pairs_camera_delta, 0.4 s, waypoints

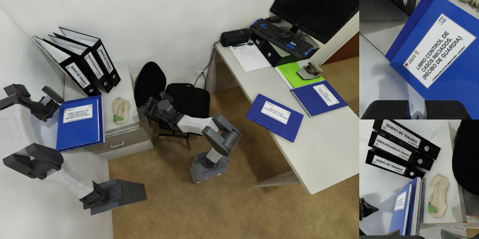R -203 -41 853, -78 -39 49, 46 17 87, 66. L -675 -14 805, -11 2 99, 75 66 7, 0. Camera 906, 0 -42 -91

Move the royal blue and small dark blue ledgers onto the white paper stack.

R: position x=-40 y=+42 z=+12 rotation rx=-6.4 ry=-7.2 rz=+2.2 grip=-2 | L: position x=-22 y=+14 z=+24 rotation rx=-6.4 ry=+2.3 rz=+9.1
